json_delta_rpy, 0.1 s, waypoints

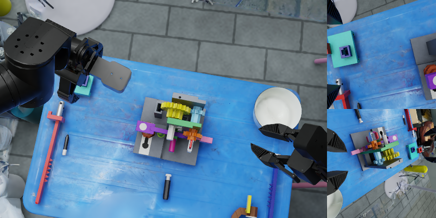R 299 -200 182, 36 61 -71, 86 -51 0, 32. L 449 184 98, 0 0 -100, -90 44 0, 94. Camera 172 0 1089, 21 0 -98, 1 -100 0

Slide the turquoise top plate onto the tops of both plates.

{"right": {"position": {"x": 0.2, "y": 0.1, "z": 0.7}, "rotation": {"roll": -0.1, "pitch": 0.1, "yaw": -0.1}, "grip": 0.34}, "left": {"position": {"x": 23.6, "y": 39.0, "z": -27.8}, "rotation": {"roll": 0.5, "pitch": -0.2, "yaw": 11.8}}}
